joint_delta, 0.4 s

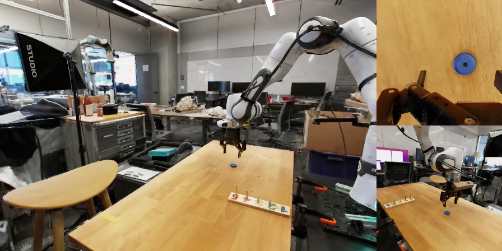R joints -22 30 5 -120 -6 152 -92, 559 -174 61, 3 -2 -100, -98 18 -3, 84. Camera 253 824 443, 50 -84 -20, -86 -51 0

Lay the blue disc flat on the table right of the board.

R488425514465516448487499
